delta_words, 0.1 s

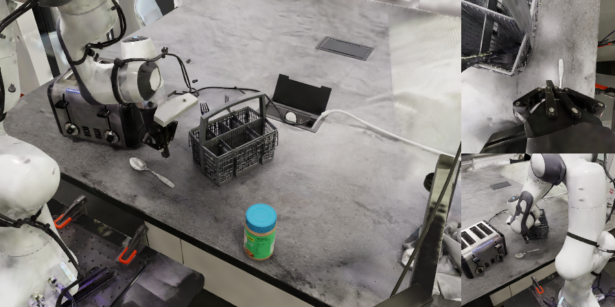R -187 808 928, 13 98 -11, -60 -1 -80, 3. Camera 870, 0 66 75, 100 0 0

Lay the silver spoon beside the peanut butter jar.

R left 19 down 4 near 13 tipaway 3 tipleft 4 open 33
